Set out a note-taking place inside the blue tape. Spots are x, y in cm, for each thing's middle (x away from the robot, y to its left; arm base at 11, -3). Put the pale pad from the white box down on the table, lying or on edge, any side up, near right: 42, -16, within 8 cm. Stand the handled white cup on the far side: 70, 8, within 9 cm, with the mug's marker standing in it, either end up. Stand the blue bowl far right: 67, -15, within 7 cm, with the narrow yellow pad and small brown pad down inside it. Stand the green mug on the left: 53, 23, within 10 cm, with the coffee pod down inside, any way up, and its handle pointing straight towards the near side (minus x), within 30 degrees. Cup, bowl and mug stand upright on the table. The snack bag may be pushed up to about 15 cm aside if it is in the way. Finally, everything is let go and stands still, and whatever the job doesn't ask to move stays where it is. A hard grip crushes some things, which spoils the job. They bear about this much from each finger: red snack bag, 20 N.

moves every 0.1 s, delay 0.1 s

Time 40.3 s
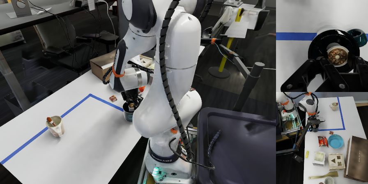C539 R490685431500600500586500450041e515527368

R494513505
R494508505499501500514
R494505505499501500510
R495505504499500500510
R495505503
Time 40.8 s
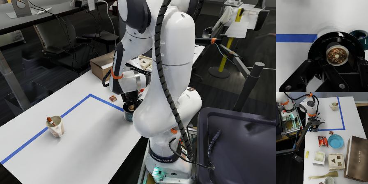C539 R489687431500600500586500449051e513528372

R497505502
R498505501
R499503501
hold
hold
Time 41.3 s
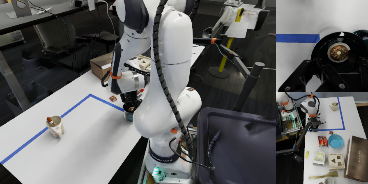C539 R488688432500600499586500450051e511529374

hold
hold
hold
R501491500
R501482500
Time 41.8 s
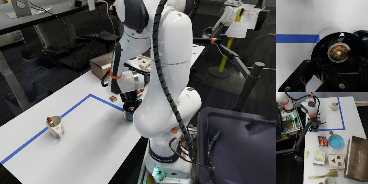C539 R488688432500600499586499449051e512528372

R500469499
R500456499
R494456501502498501483
R488461502502496501483
R477469505502491501485
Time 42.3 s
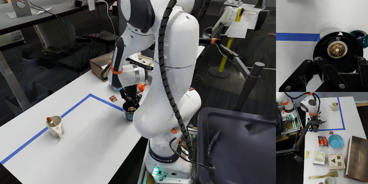C539 R487679434500600499588500452039e515527368

R469477506501487500500
R473492505501487499500
R480505504500489499500
R491524501500494498500
R498538500500497498500
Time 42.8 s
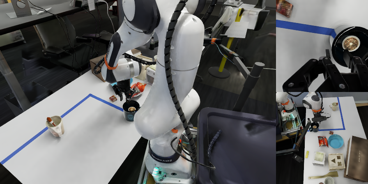C539 R477676436499600499593500464034e515526366

R500537501
R500532501
R498520502
R497509502
R496502502
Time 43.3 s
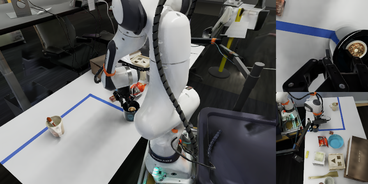C539 R478686436502600498594498465034e508530374

R497499501
R497499500501500502466
R498499499501500501466
R499499499501500501469
R501500499501500501479
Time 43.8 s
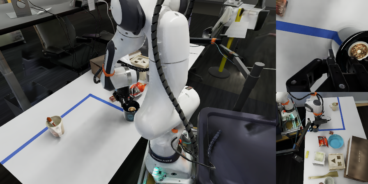C539 R477686436501600499594499465012e508530374

R502500499501500500488
R502500499500500500488
R500494495500500500488
R497487490
R493479484
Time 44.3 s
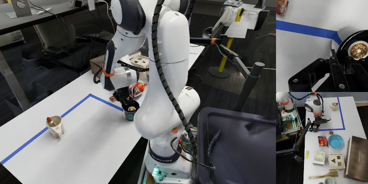C539 R477686436500600499594499465012e509529373

R490470479
R491471483
R494474487
R497480491
R499486494
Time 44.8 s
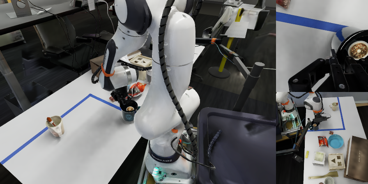C539 R474681432499600500594501466012e511528369

R500489495
R499490496
R499490497
R499492498
R500494500
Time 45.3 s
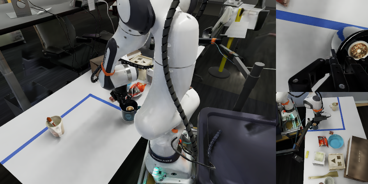C539 R474679431500600499594499465012e513527367

R501498500
hold
R501502500
R500503500
R500502501
